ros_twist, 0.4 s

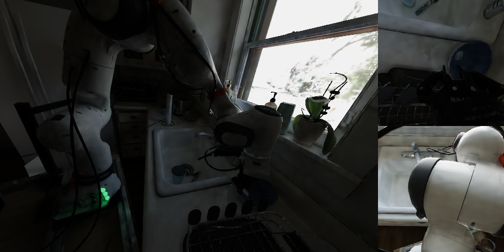R 472 -368 87, 15 -2 -99, 97 -17 16, 40. Camera 61 -490 498, 56 72 -42, 82 -57 11

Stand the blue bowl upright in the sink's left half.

twist: {linear: {x: 0.008, y: -0.001, z: -0.045}, angular: {x: 0.00, y: 0.00, z: 0.00}}
gripper: {position: 0.036}
